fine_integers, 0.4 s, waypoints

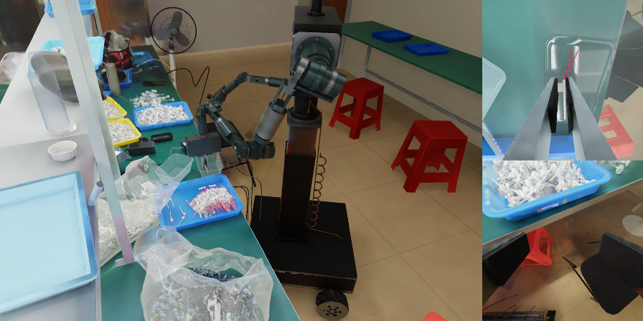R 596 -418 52, 74 -1 -68, -1 -100 0, 80. L 482 121 26, 0 0 -100, -89 -45 0, 8. Base. Camera 134 1404 954, 11 -82 -56, -99 -14 0
59627,-41815,5183,28722,-165,12594,8000,48238,12071,2624,-26747,16427,2,790,0,0,0

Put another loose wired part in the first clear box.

59614,-41844,5180,28725,-183,12597,8000,48265,11873,2424,-26668,16474,-131,2290,-59,31,-2
